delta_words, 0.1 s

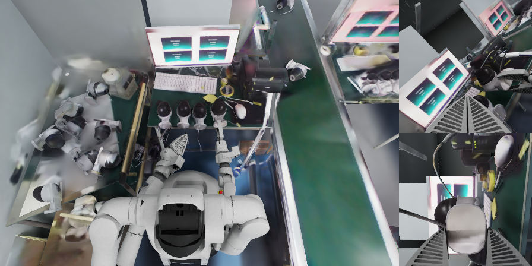R 136 1195 664, -10 -5 99, -1 100 5, 66. L -53 1031 508, 43 16 89, 62 67 -42, 0. Camera 1292, 2 89 46, 100 -2 0

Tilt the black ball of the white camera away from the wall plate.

R right 3 down 37 away 22 cw 3 tipright 1 close 40 L up 1 tipaway 0
